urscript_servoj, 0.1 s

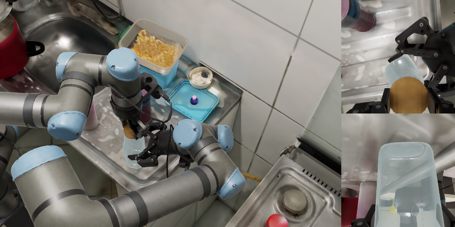R joints 74 -84 104 -57 -52 24, 380 -54 191, -44 75 -50, -86 -51 -1, 77. L joints 35 -92 89 -86 -90 -50, 381 -57 291, 1 0 -100, -9 -100 0, 48. Camera -10 -562 1355, 40 36 -84, 67 -74 0
servoj([1.2874, -1.4604, 1.8077, -1.0026, -0.9137, 0.4171]) # right
rq_move(32) # right
servoj([0.6181, -1.6130, 1.5542, -1.4950, -1.5732, -0.8699]) # left
rq_move(114) # left

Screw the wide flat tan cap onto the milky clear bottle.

rq_move(150) # right
servoj([0.6149, -1.6130, 1.5656, -1.5020, -1.5685, -0.6219]) # left
rq_move(231) # left
